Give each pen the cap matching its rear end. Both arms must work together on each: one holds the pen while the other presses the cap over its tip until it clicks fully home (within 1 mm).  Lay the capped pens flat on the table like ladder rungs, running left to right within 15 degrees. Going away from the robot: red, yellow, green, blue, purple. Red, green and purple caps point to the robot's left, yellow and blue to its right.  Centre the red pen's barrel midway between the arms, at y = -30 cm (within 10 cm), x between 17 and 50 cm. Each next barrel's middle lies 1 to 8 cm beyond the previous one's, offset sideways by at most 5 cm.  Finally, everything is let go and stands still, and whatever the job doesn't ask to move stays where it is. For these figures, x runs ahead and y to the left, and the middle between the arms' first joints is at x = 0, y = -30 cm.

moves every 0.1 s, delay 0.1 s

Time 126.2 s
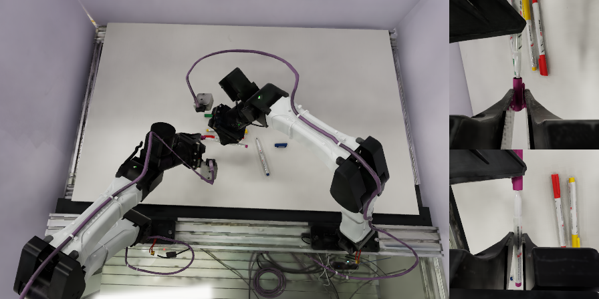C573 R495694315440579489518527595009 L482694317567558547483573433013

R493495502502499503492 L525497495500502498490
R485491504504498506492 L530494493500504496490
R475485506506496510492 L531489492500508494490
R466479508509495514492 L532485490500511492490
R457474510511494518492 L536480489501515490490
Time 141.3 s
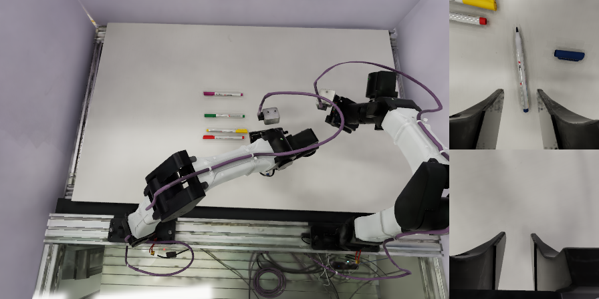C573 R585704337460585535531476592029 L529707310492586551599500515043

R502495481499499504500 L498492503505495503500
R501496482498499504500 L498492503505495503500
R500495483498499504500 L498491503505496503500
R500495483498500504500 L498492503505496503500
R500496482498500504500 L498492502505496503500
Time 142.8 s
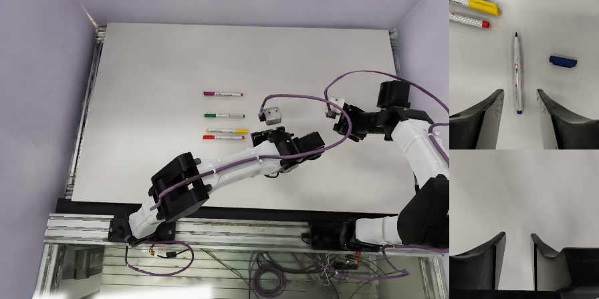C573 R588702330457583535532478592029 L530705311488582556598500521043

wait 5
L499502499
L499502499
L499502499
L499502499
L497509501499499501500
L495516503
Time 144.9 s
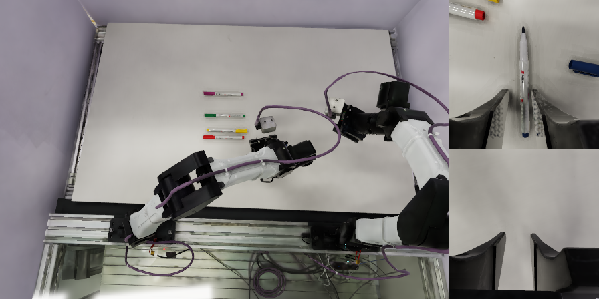C573 R587703330457583535532478592029 L528719310486582555598503521031

L499507503
L498508502
L498508502
L498508502
L498508502499499499469
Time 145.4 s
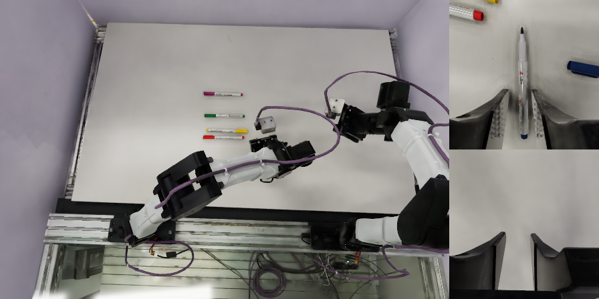C573 R588703330457583535532478592029 L528719310486582556598501522031

L498508502499499499469
L497508501498499500480
L497508500498499500492
L497507500498499500492
L497508500498499500492
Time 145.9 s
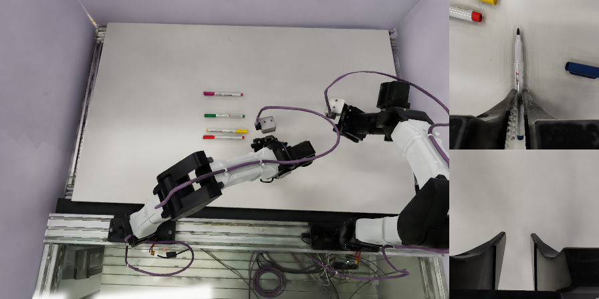C573 R588703330457583535532478592029 L529719311487581557598501522009

L497507500
L497507500
L497494500
L496482500
R497500500499499500500 L495467500
R494500500 L495453502
R493500500499498501500 L497442504498499498492
R485501500498496502500 L496437508495501496492
R477501499497494502500 L490436509492503496492
R463502497495491504500 L482448508487506497492
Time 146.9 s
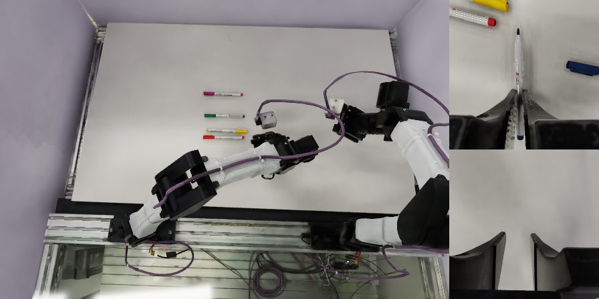C573 R586703330457584534530478593029 L526710312484584552597505522009

R454503495493489505500 L478460506484509497492
R455503494491489505500 L480470503484511497492
R453502492490489506500 L482474501484513496492
R452498492491490507500 L485475500484514494492
R451497490491490507500 L486474500485514492492
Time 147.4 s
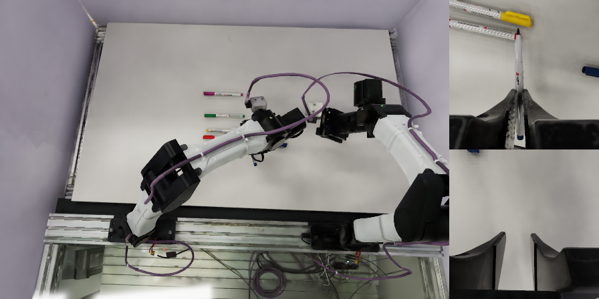C573 R571705327451585521516485598029 L517706315485592536598511514009

R451497487490490507500 L485475500486514491492
R456498487490491506500 L486475500488514491492
R462498488491493506500 L488477498490513491492
R467497489491494505500 L491479497491512491492
R474496491493496505500 L495480496493510492492
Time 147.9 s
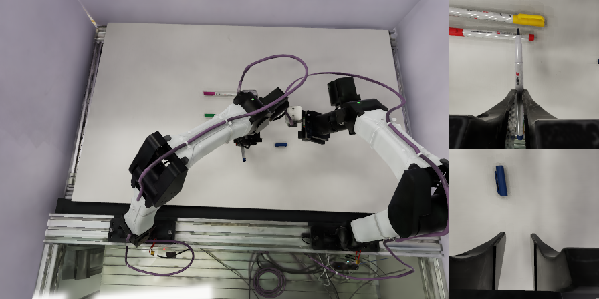C573 R557706323447584509504492600029 L511704317492597523600508501009

R477496493493496504500 L495480497494510491492
R479496493494497504500 L495479498495509491492
R480496493494497504500 L494479499496509491492
R481496493494497504500 L495478501497508490492
R481496494494497504500 L496478500497508491492
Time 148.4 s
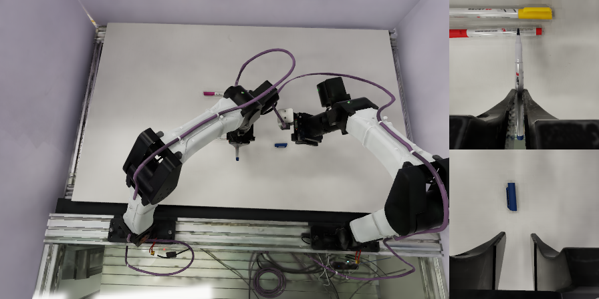C573 R553706322446584504500495600029 L507704316496599515600505494009

R482496494494497504500 L497478500497508490492
R482496494494497504500 L498479501498507490492
R485496495495498504500 L499479500499506491492
R487496496495499503500 L501479500500504493492
R489495498496500503500 L504479501502504493492
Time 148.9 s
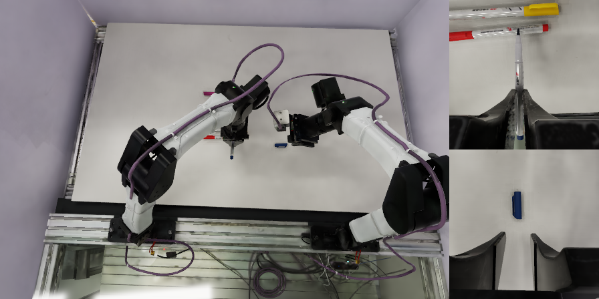C573 R550706320445584501498497600029 L504703317501600509599501488009

R489496498496500503500 L505479501502503494492
R490496498496500503500 L504479501502502494492
R490496499496499503500 L504479501502502494492
R491496499497499503500 L504480502502502494492
R494497498498499502500 L504484503502501495492
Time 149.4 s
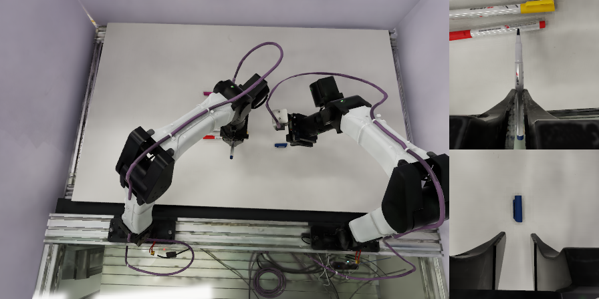C573 R548705321444583499497499600029 L505701316504599510599497486009

R497499497 L503491503502500497492
R499500498 L503497503
L502501502
L501501502
L501501502
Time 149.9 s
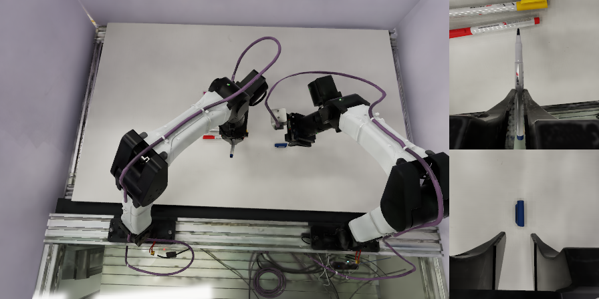C573 R547705320443582498497501600029 L505698317507599511599495486009

L501501501
L501501501
L501501501
L501501501
L501501501
L501501501
hold
R497507500
R493514500
R489524500500499500500
R486535498
R490538495498499499500
R493536495
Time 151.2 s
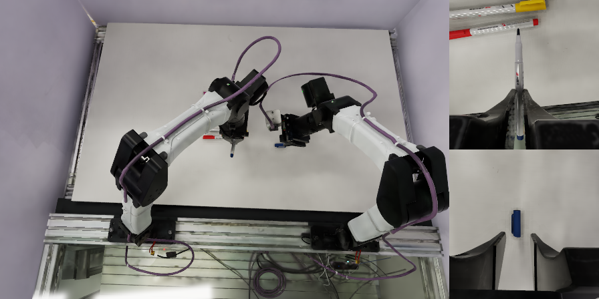C573 R543710320442582497495500600029 L506698317507599511599495486009

R497526498 L500501500499501500492
R500520499 L499501500498502499492
R502516498 L498501499497504498492
R503514496 L496501499496506496492
R505513494 L492500499494511492492
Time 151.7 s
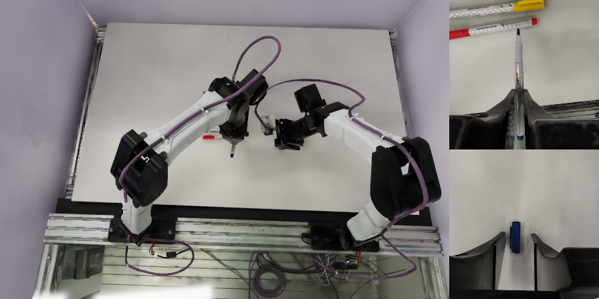C573 R541717320442582497494500600029 L506698317508599510599493485009

R507513493 L489500499492515489492
R507513492 L487499498492519486492
R507513493 L486499494492521484492
R507511494 L488499492494523481492
R507510495 L490497491496524479492
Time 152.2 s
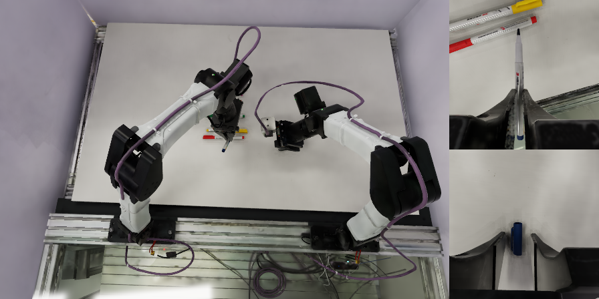C573 R542718320442581497494500600029 L501698319523597498593478470009

R507509495499501499470 L492495493498523477492
R507509494499502499470 L493494495500523476492
R506509494499502499480 L494494496502522476492
R507509494499501499487 L495494496503522475492
R506497494499501498487 L503494493504522475492
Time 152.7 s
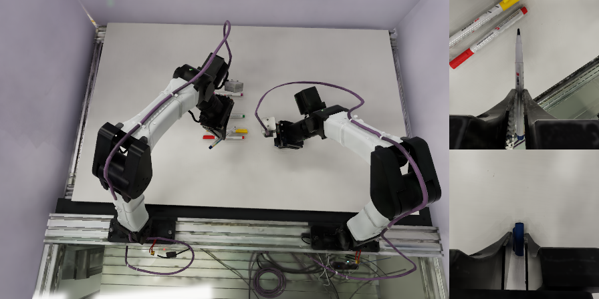C573 R542718320441581498495499600013 L497697320544589490577457452009

R507486494498501498487 L510493491505522475492
R507471493498501497490 L524494485503522477492
R507457494 L534494480502522479492
R505449499 L536495479500519482492
R509446500506499500490 L542497474498520484492
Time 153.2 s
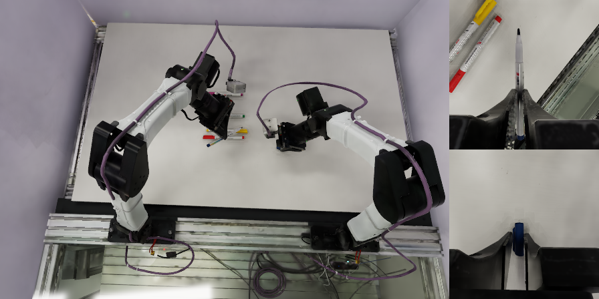C573 R543714317442581494495503600013 L501696319558580484556446437009

R516451493508498500490 L546499471496520484492
R519461487507498499490 L542501475496518486492
R526468481510496500490 L542501474495518486492
R530477474512494500490 L541500474495517486492
R532486469512494499490 L540499475495517486492
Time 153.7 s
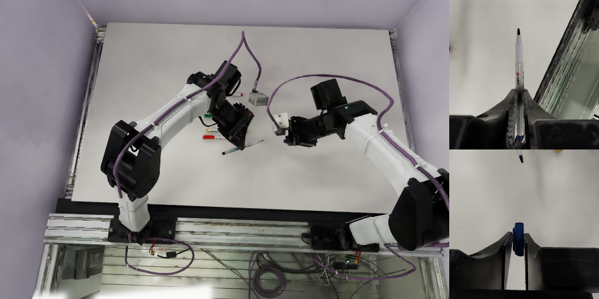C573 R548698314440580503493491599013 L516695310563571468533439428009

R522490477509494499490 L529499479496513489492
R513491483508494499490 L525499482496511490492
R509494486507495499490 L522499484495509491492
R510497483506496499490 L523499485495508491492
R509495484506497499490 L523501484495508492492
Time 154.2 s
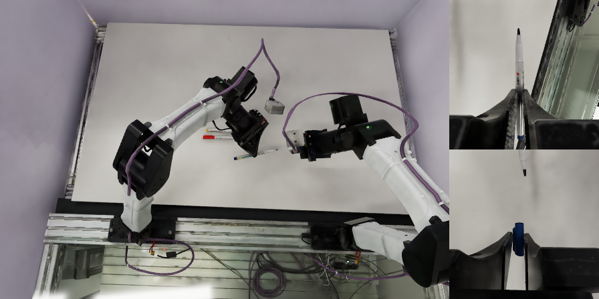C573 R553695307440579508488482598013 L524695305564566461521436426009

R508494488506497499490 L520501485495508493492
R507496492504498499490 L516500488496506493492
R504499492502498498490 L515500491496505494492
R501499492 L513501490495505495492
R499499492 L514501490495505495492
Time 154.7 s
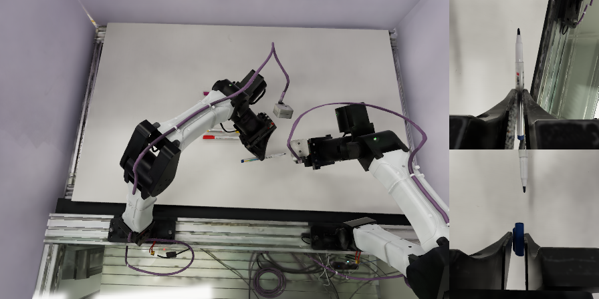C573 R554694304439579511486476596013 L529695302565563457514435426009

R498499492501499499490 L515502490495505495492
R499499493 L512502490495504496492
R501500494 L510501491495503496492
R501499497 L508501492495503497492
R501499497 L507501492495503497492
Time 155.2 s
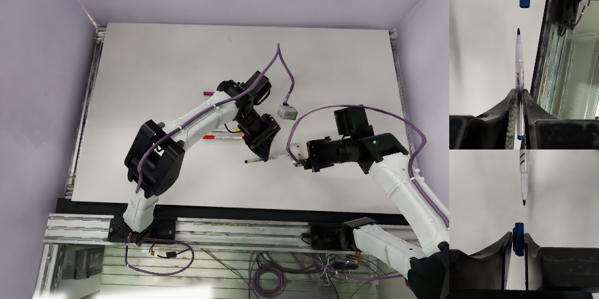C573 R554694303439578510485475596013 L531695302565562456512435425009

R501499497 L506501492495503497492
R501499497 L505502490494503497492
R502499498 L504502491495502498492
R502500499 L502501494497502498492
R502501499 L501500496
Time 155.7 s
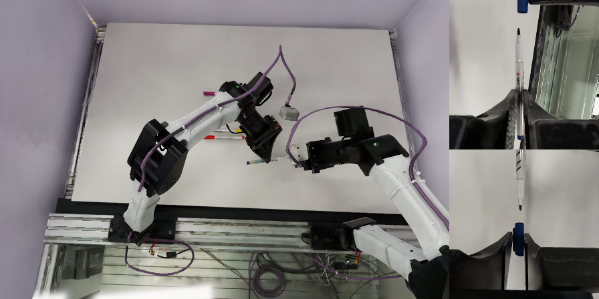C573 R553693302439579511485475595013 L533695300565559453510432427009

R501502499 L499500498
hold
L498501500
L498502500
L498502500
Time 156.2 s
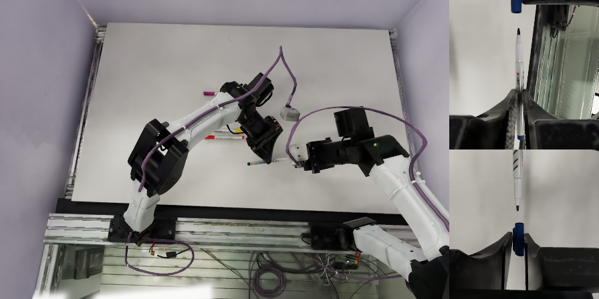C573 R554693302440579511485475596013 L533695300566558452508431428009

L498502500
L498501500
L498501500
L498501500
L498502500
R500499499 L499501500
hold
R497499498
R495499498
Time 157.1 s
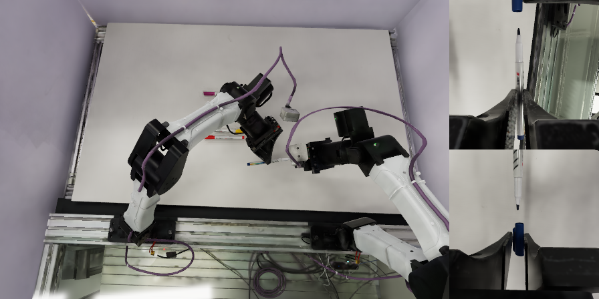C573 R554694302440579511485475596013 L533695300565558451508431428009

R493499498
R493499500
R495498502
R497497504503502500490
R499497506503502501490
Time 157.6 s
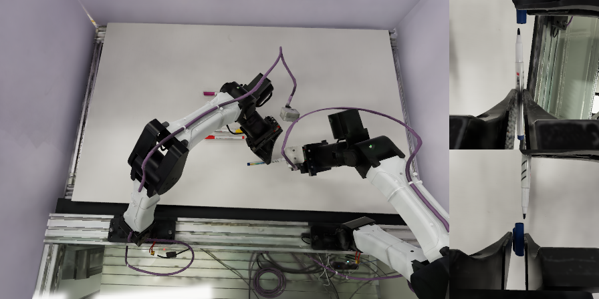C573 R552694299440580508484478596013 L533695300565558451508431428009

R499497507503501501490
R499497507503501501490
R499497507503501501490
R499497507503501501490
R500498505
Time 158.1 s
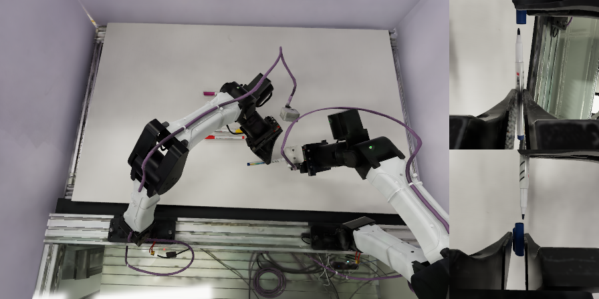C573 R551694300440580510485477596013 L533695300565558451508431428009

R500498503
R501499502
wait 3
R499501499
R499501499
R496502499
R495502498
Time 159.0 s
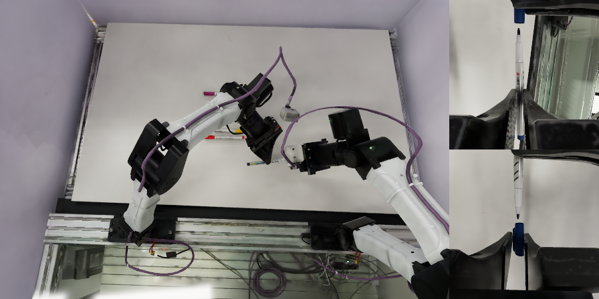C573 R551693301440579512485475596013 L533695300565558451508431428009

R491502497
R487501496
R482501495
R478500495
R469495495500498505490 L505497503502500497492
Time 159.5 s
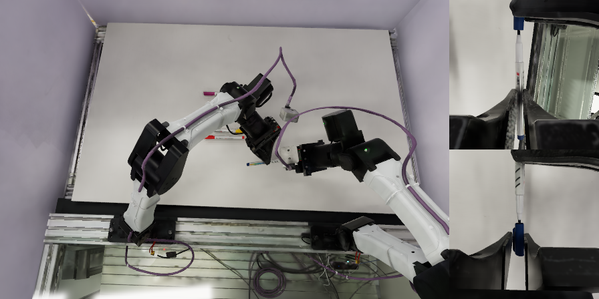C573 R548694300442580512485475596013 L533695299565558451508431428009

R465492494500496507490 L510494504504501495492
R464490494500494510490 L516492507506501492492
R466488494500492511490 L521490509509502490492
R467486494500491513490 L525488510511503488492
R462483493500489515490 L529486512512504485492
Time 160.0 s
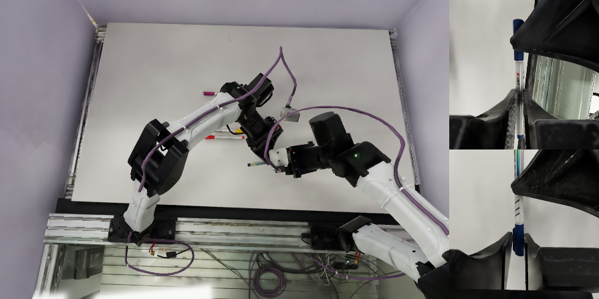C573 R542693299440579512485474595013 L533694299566557451508430429009

R462483494500489515490 L529486512512504485492
R463483494500489515490 L529486512512503485492
R464483494500489515490 L529486512512503485492
R465483494500488515490 L529485512512503485492
R465483494500488515490 L529486512512504485492
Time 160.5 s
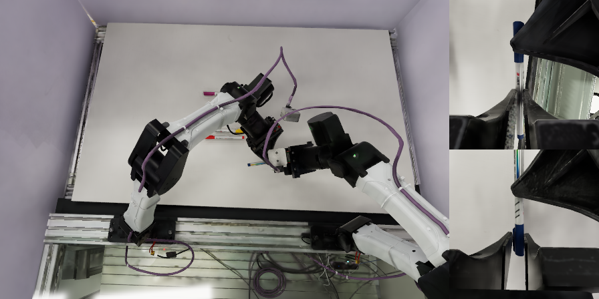C573 R541693299440579512485474595013 L533695299565558451508430429009

R465483494500488515490 L529486512512504485492
R465482494500488515490 L529485512512504485492
R465482494500488515490 L529485512511503485492
R465482494500488515490 L529485512511503485492
R465482494500488515490 L529485512511503485492
R473486495500491512490 L522488510509503488492
R480489496500493509490 L516491508507502491492
R485492498500495507490 L512493507505501493492
R485492498500495507490 L512494506505501493492
R489494498500496505490 L509495505504501495492
R492496499499497504490 L506497504503500496492
R494497499499498503490 L504498503502500497492
R497498500499499502490 L502499503501500498492
R499500500499500501490 L499500502500500500492
R502501501499501500490 L497501501500499501492
R503502500499501499490 L496502500499499502492
R503502500 L496502499
R503502500 L497502498
R503502500 L497502498
R503502500 L497502498
R503502500 L496502498
R502502500 L496502498
R502502499 L496502498
R502502499 L496502498
R502502499 L497502498
R502502499 L497502498
R502502499 L497502498
R502502499 L497502498
R502502499 L497502498
R502501499 L497502499
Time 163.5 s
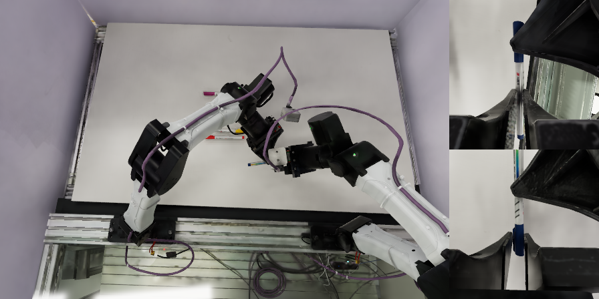C573 R542694300440579512486475596013 L533695299565558452508431428009

R502501500 L497501499
L497501499
L497501499
L498501500
L498501500
L498501500
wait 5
R499499500500500500521 L500499500500500500492
R498498500500499501521 L501498501501501499492
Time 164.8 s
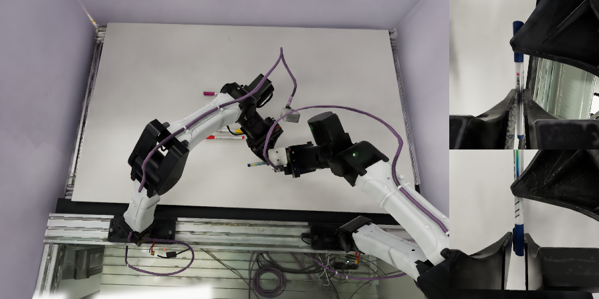C573 R541694299440579511485475596014 L533695299565558451508431429009

R498498500501499501520 L501499501
R490495500501497504500 L509493503502501494492
R497486501502496505500 L514491506503501490492
R507478503502496506500 L516490507503501489492
R518471505501500506508 L512491519508502488492
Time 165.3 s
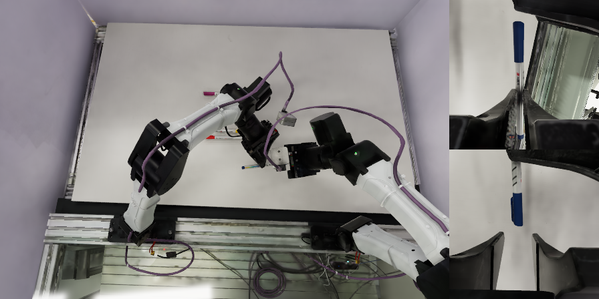C573 R547696299446583512488479597033 L529698297559564451516431430009

R520462508502502507508 L509493531513502487492
R511466506501504508517 L503495544518503487492
R503474505500506508512 L500497554523503487492
R497483504499506508509 L501498554524504488492
R492486505500505508508 L499502553524506490492
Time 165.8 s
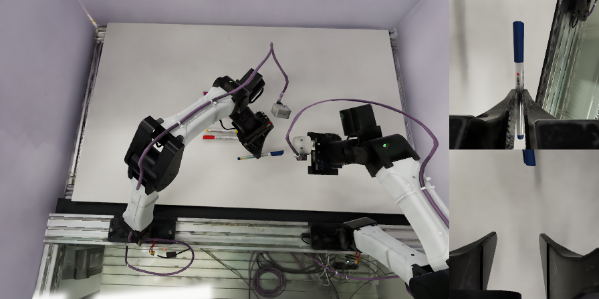C573 R561690301451586516502482598052 L525698308562567460514440421009

R490484508501506508507 L499505553524507491492
R490484510502505508505 L498506554524507492492
R488484510503504508500 L494509555524507493492
R487484510504502508500 L492510555523507494492
R486485510504501507500 L491509556524508495492
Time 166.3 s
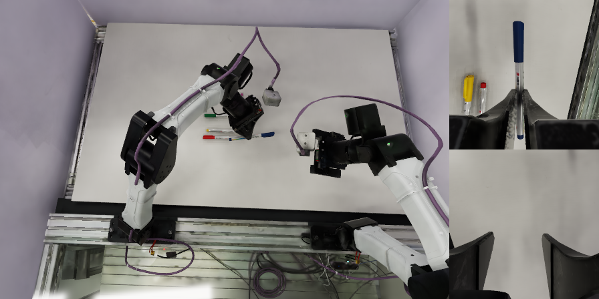C573 R563690301453586518511486598059 L518701324561574473510458410009

R485485510505500507500 L499505544519507494492
R484485509505499508500 L497505543519508495492
R484484509505498508500 L496505545520508496492
R484484510506498508500 L491506551522508497492
R483484509506497508500 L495505545518506496492
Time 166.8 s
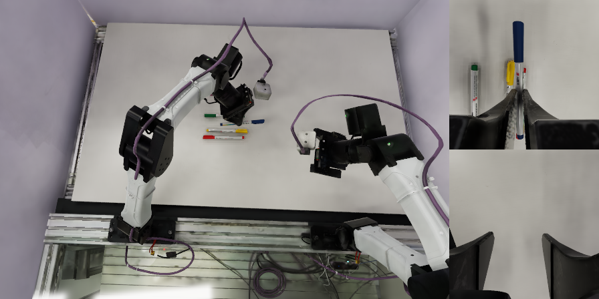C573 R564690301453587518513486598059 L511703336558579483505475403009

R484486509505497508500 L493506545518507497492
R485488507505497507500 L492507547519508497492
R488492505503497506500 L491508550520508498492
R492496502502498504500 L490517548519507498492
R496498501 L492524546518507498492
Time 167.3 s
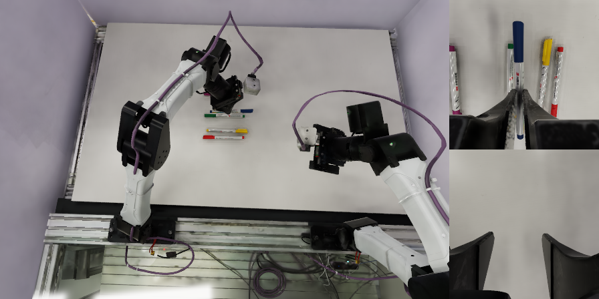C573 R561686304448583521513483598059 L503706346554583491502488401009

L501529537515506496492
L509534528512506495492
L513532521509505494492
R501502499 L515527519508504494492
R501502499 L516518519508503493492
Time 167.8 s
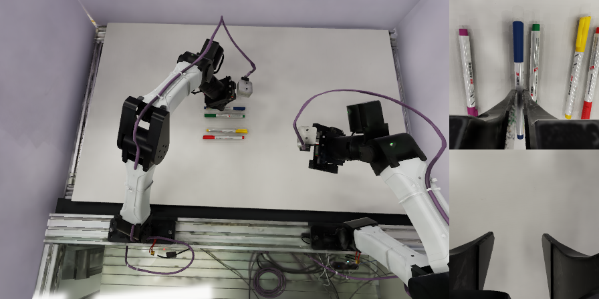C573 R560686304447582522512482598059 L498716352552585495498496400009

R501502499 L516513519508503493492
R501502499 L516509517507503493492
R501502499 L515507516507503493492
R501502499 L515507515506502494514
R502502499 L514507514505502494514
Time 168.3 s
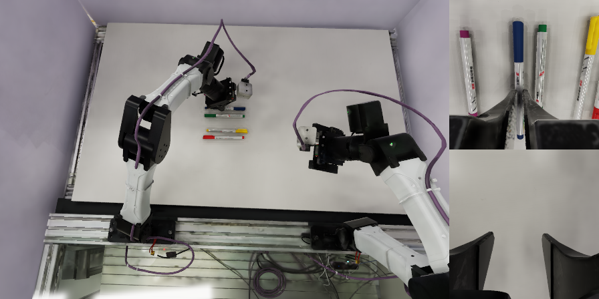C573 R559686304446582522512482598059 L499718353552585497498498400009

R502502499 L514507514505502494512
R501502499 L514505512505502494500
R501502499 L513502510504502494500
R502502499 L511499508503502495500
R501502499 L507499504501502496500
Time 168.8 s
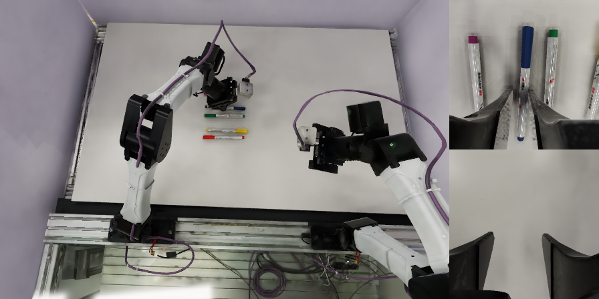C573 R559686304446582522512482598059 L501719356555583500497502400022

R501502499 L504498502
R501502499 L502496502
R501502499 L501484501
R501502499 L500471500
R501502499 L497457498500499501500
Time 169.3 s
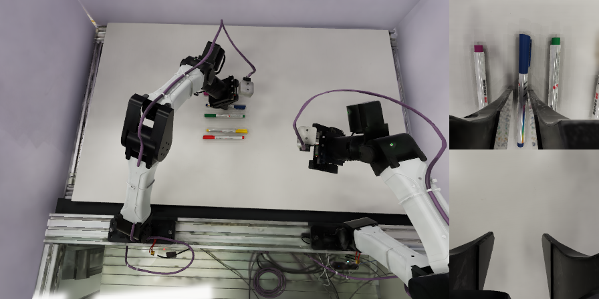C573 R560686304447582522512482598059 L503718357557582500496502400022

R501502499 L494446497
R501502499 L492446494499498501500
L481445490499493502513
L470445487500489502513
L467451487500488502510
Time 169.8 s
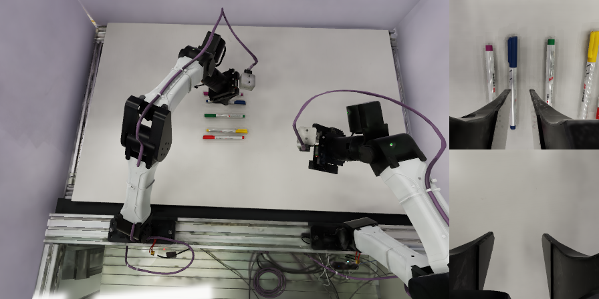C573 R560686304447582522512482598059 L502708357557582499497501400034

L460458486500485503517
L460470487499484504517
L461480484498484505512
L465482488499485505500
L471480494501487505500
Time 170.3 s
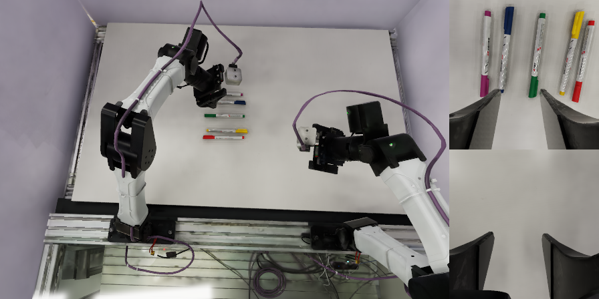C573 R560686304447582522512482598059 L490702353556583504511497401051

L475478496503489504509
L478479496503490504509
L479480494503490504507
L480480495503491504500
L481481496503491504500
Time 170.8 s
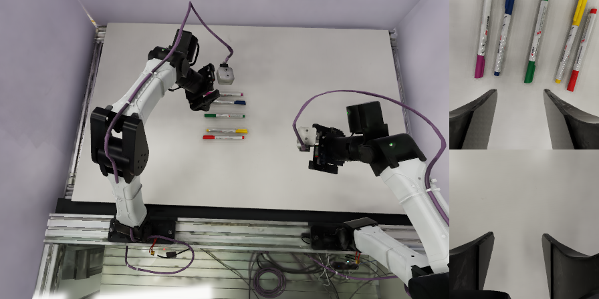C573 R560686304447582522512482598059 L485701352554584507518497402059

L480481496503491504500
L480482496503491504500
L483482497503492503500
L486482498503493503500
L489483499503495503500
